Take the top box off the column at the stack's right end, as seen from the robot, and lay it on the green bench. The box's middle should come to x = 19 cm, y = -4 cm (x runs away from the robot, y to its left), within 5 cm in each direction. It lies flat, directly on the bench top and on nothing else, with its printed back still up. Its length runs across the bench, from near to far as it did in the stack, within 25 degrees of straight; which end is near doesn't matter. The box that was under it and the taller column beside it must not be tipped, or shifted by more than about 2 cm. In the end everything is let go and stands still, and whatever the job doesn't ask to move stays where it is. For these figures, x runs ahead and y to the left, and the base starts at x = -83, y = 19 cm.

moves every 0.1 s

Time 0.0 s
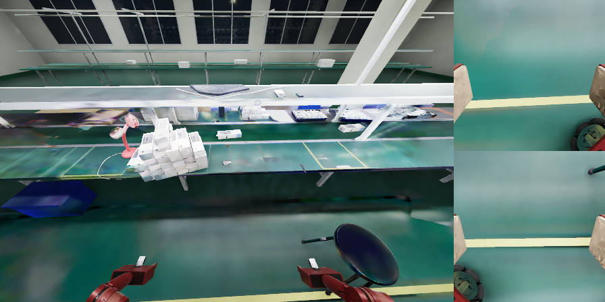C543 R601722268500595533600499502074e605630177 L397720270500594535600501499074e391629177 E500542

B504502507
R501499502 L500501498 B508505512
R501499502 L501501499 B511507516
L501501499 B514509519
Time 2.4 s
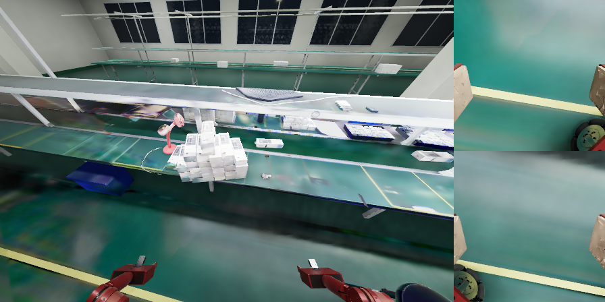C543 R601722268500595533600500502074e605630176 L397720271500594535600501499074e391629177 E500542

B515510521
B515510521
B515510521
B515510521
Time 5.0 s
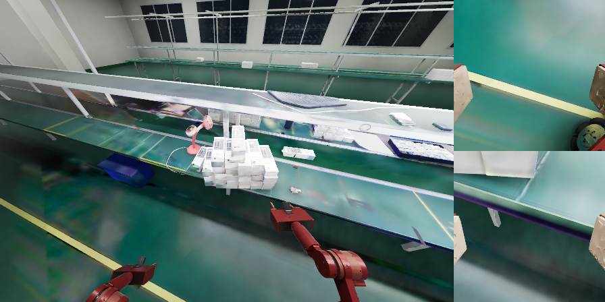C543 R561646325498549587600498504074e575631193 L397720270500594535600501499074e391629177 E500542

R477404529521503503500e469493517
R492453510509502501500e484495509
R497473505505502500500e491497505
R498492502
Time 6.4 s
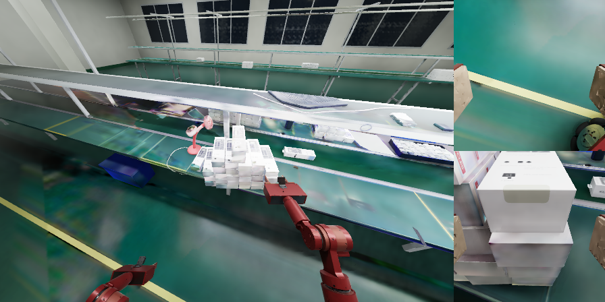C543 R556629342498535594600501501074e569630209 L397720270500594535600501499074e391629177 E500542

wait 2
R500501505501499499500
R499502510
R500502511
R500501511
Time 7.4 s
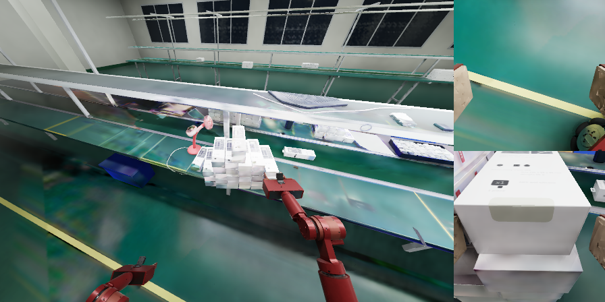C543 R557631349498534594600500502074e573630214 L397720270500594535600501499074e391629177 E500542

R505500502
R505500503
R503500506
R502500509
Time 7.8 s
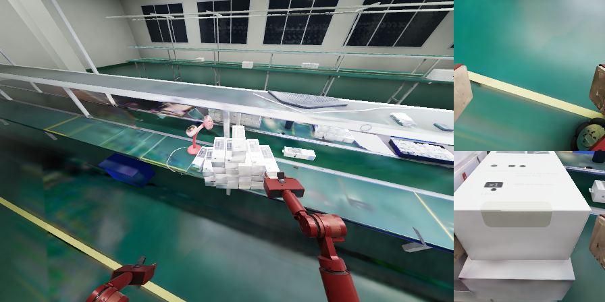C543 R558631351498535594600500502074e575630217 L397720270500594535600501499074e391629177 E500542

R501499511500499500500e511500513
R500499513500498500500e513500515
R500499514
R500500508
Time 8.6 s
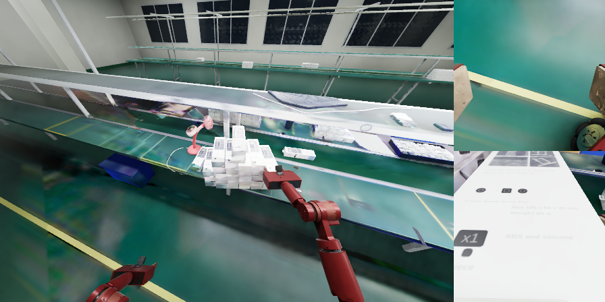C543 R559631361494535594600500507074e580629227 L397720270500594535600501499074e391629177 E500542

R501499506e496498503
R500500508e494497504
R499500505500499500470
R500499501500499500470
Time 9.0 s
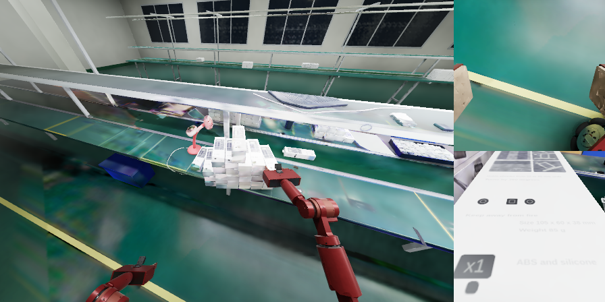C543 R559631363493535593600500508064e580628228 L397720270500594535600501499074e391629177 E500542

R500500500500500500481
R500500500500500500481
R500500500500500500481
R501496500
R502491500
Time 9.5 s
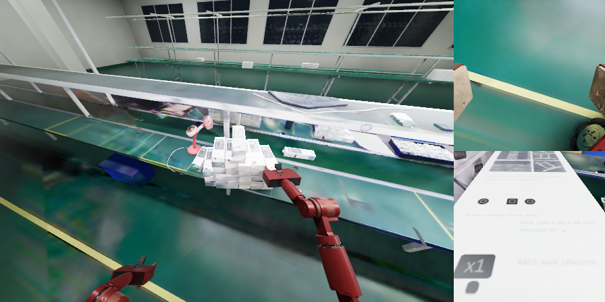C543 R559630363493535593600500508064e580628229 L397720270500594535600501499074e391629177 E500542

R505489499
R508489499e497499500
R510489499e497499500
R509490499
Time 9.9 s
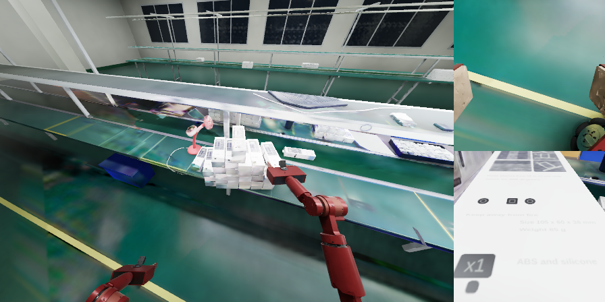C543 R562625363493535594600499508064e580628229 L397720270500594535600501499074e391629177 E500542

R506493499
R507494499
R509492498
R511491498
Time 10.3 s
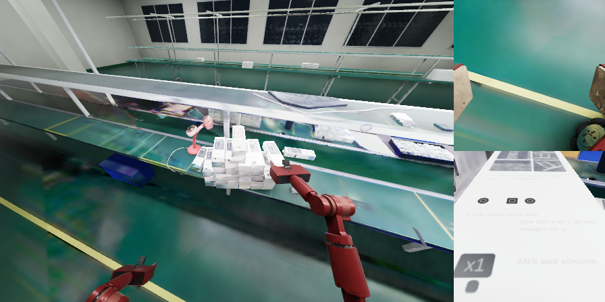C543 R565623362493535593600500508064e582628230 L397720270500594535600501499074e391629177 E500542

R511491498e498499500
R511492498e497499500
R510492498
R508494499
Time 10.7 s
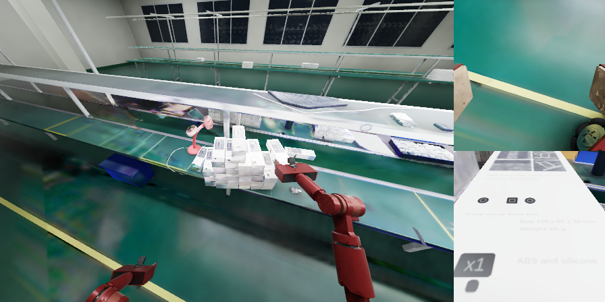C543 R570619361493535593600500508064e582628230 L397720270500594535600501499074e391629177 E500542

R504497500
hold
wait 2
R517514498500503501490e508504493
R563547490498510502490e529511475
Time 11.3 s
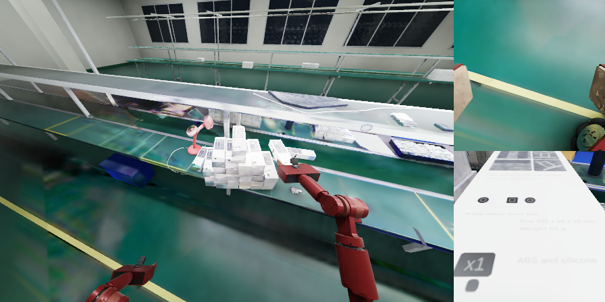C543 R577623360496535594600502504064e587629227 L397720270500594535600501499074e391629177 E500542

R616579474496518502490e552515454
R651586453497523501490e566510438
R594547466499514500490e541504461
R590534459500512498490e539497461
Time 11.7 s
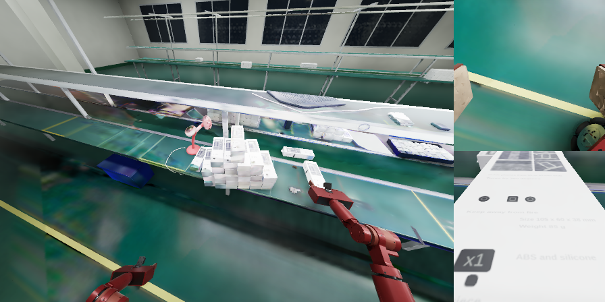C543 R626650345519538591597503478064e607632208 L397720270500594535600501499074e391629177 E500542

R612532447502515497490e549492452
R585521456501511496490e537491464
R532505483501504498490e514496486
R505501497
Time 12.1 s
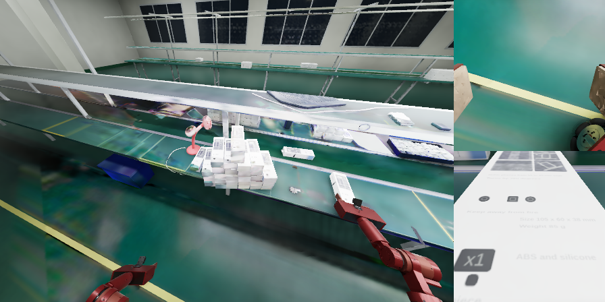C543 R654657332532535588594500466064e619630196 L398720270500594535600500499074e391629177 E500542

hold
hold
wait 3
R499506501
R499512501
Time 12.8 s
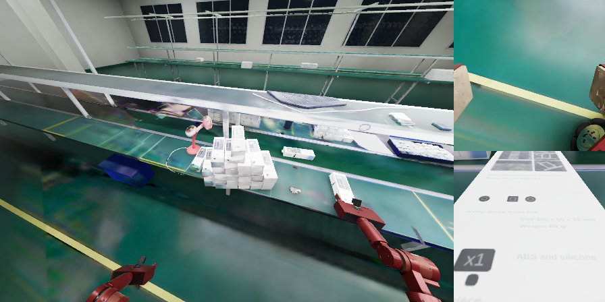C543 R654659332532535588594500466064e619630196 L398720270500594535600500499074e391629177 E500542

R499508500
R499504501
R499505501
R499505500
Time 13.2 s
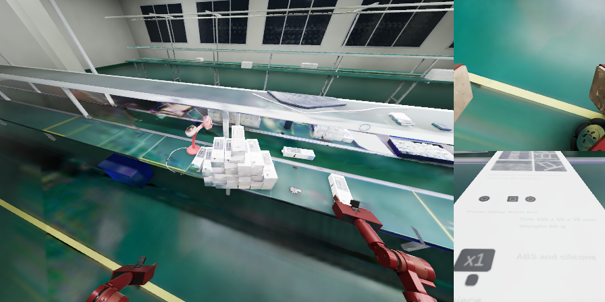C543 R654662332532535588594500466064e619630197 L398720270500594535600500499074e391629177 E500542

R499504500
R499502501500499500514
R499500501499499500511
hold
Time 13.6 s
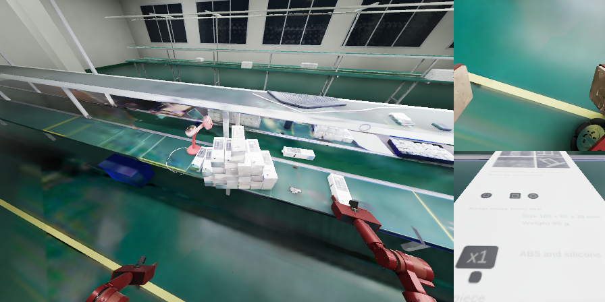C543 R653662332531535588594500467075e620630196 L398720270500594535600500499074e391629177 E500542

hold
hold
hold
R498498496
R496495491
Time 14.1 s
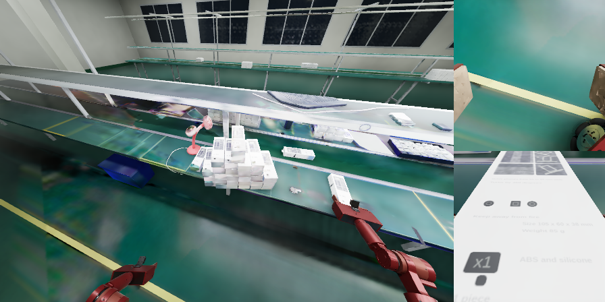C543 R653661331531535588594500467075e619630195 L398720270500594535600500499074e391629177 E500542

R496494489
R496494490
R496493490
R496493489
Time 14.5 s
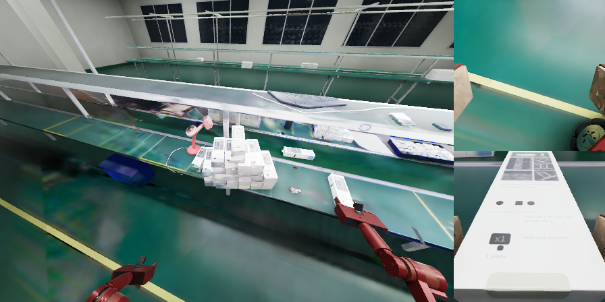C543 R651658326531535588594500467075e618630191 L398720270500594535600500499074e391629177 E500542

R495493489
R496495493
R497494494
R497491492
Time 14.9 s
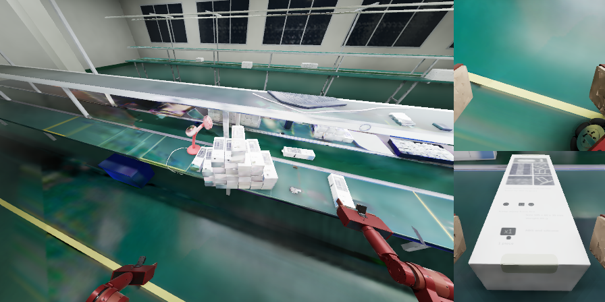C543 R650655323531535588594500467075e617629187 L398720270500594535600500499074e391629177 E500542

R497491492
R497491492
R496490491
R496490491
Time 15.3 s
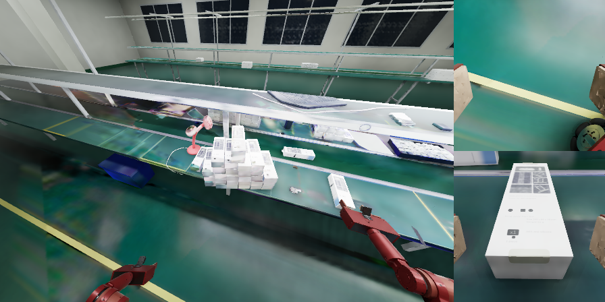C543 R648650319531535588594500467075e616629183 L398720270500594535600500499074e391629177 E500542

R497493493
R499498497
hold
hold
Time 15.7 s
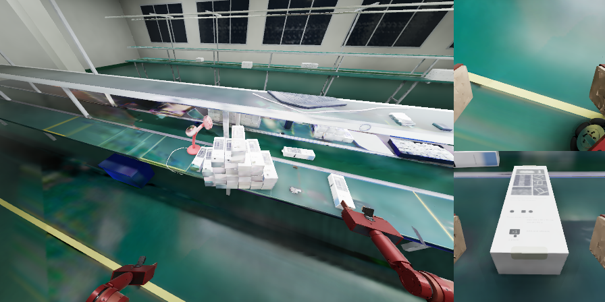C543 R648649317531535588594500467075e616628182 L398720270500594535600500499074e391629177 E500542

hold
hold
hold
hold
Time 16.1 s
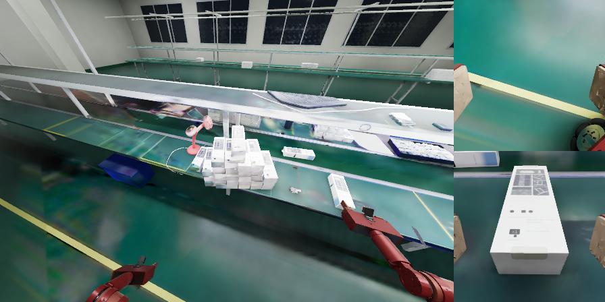C543 R648649317531535588594500467075e616628182 L398720270500594535600500499074e391629177 E500542

hold
hold
hold
hold
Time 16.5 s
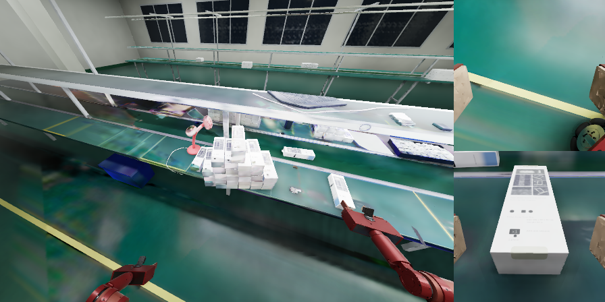C543 R648649317531535588594500467075e616628182 L398720270500594535600500499074e391629177 E500542

hold
hold
hold
hold
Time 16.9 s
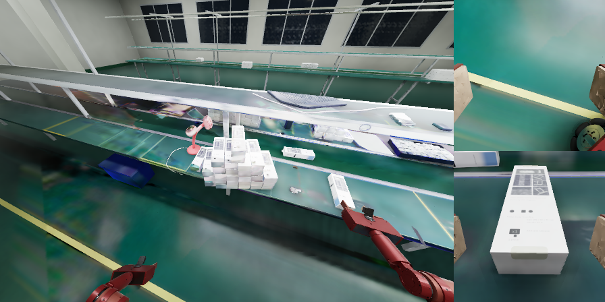C543 R648649317531535588594500467075e616628182 L398720270500594535600500499074e391629177 E500542

done
